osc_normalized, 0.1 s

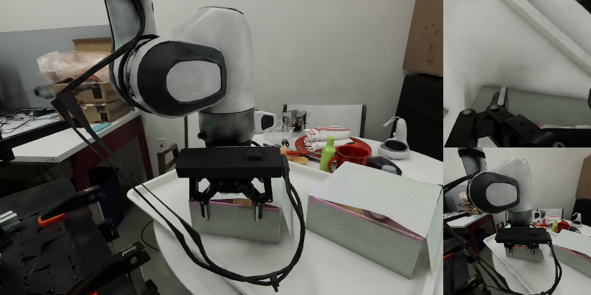R 385 -105 89, -1 -1 -100, -67 74 0, 83. Camera 142 -382 390, 59 71 -39, 75 -66 -6

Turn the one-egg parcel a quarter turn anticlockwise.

[0.012, -0.007, -0.014, 0.002, 0.001, -0.016, -0.99]
